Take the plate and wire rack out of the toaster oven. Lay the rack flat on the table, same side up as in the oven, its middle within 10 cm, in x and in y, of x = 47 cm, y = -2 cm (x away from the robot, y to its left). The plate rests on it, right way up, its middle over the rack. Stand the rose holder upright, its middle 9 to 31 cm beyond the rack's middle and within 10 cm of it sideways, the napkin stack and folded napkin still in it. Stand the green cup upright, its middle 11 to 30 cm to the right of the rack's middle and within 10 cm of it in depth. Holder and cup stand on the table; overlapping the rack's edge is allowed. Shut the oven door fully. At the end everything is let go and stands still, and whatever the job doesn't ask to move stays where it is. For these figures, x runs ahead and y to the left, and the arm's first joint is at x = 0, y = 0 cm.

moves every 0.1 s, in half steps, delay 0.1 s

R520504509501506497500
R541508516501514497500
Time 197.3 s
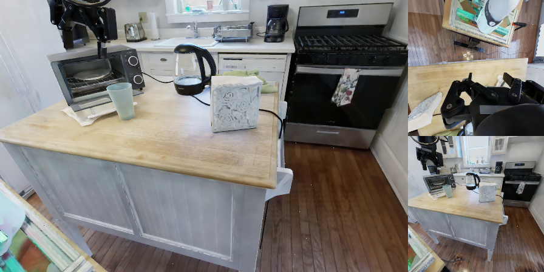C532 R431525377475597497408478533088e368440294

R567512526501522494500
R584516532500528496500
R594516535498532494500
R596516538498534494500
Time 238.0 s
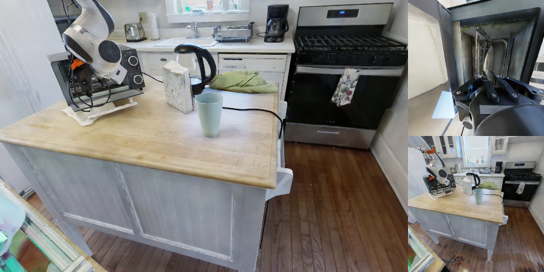C532 R373568495444541572475409533018e386455372

R488516522
R490514521
R490512521
R489512519
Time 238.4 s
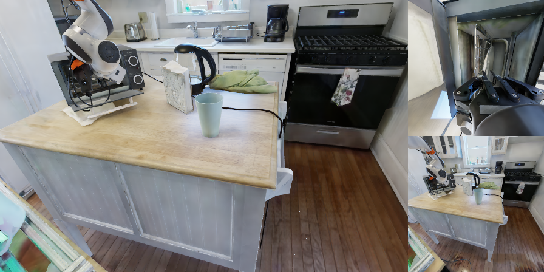C532 R371568498444541572475409533018e385456374

R489512519
R489512519
R491512515
R494510513
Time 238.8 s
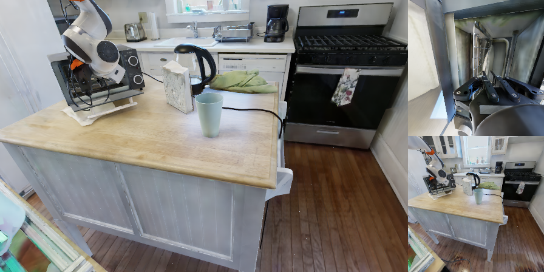C532 R369569499444542572474409533018e385457375

R496508509
R497508507
R497508507
R496506505
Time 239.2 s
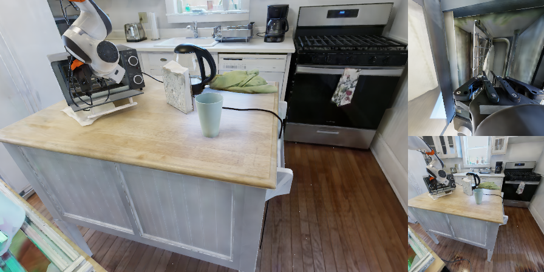C532 R369569500445542572474409533018e385458375

R498506504
R499504503
R503502501
R504502500
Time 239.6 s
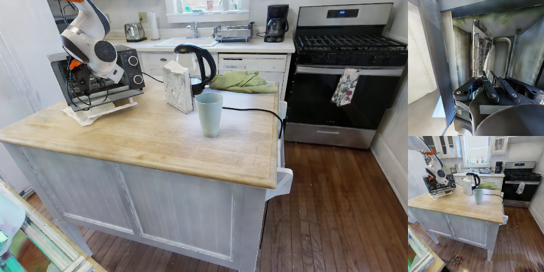C532 R368570501446543572474410535018e384458376

R506502498
R504500500
hold
hold
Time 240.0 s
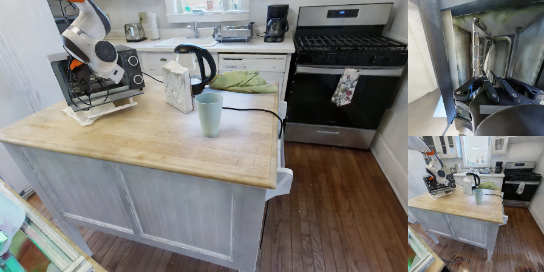C532 R369570501446543572475410535018e385458376

hold
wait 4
R499500498501500502482
R499500498501500502482
R499500498501500502485
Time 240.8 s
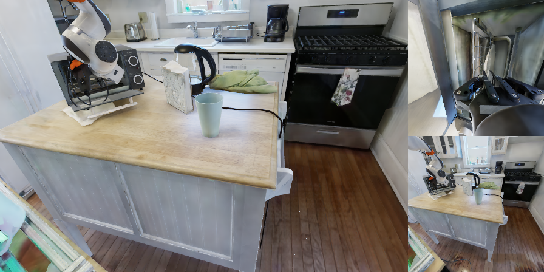C532 R369570501446543572475410535006e385458376

R499498498503500501494
hold
hold
hold
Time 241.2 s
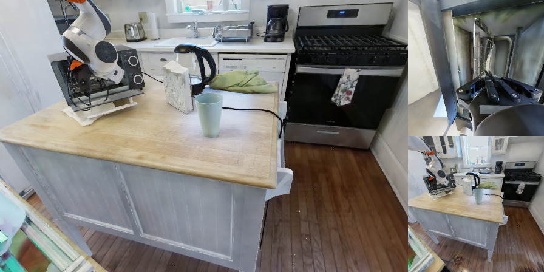C532 R369570501446543572475410535004e385458376

hold
R499496498
R499496498
R499496498
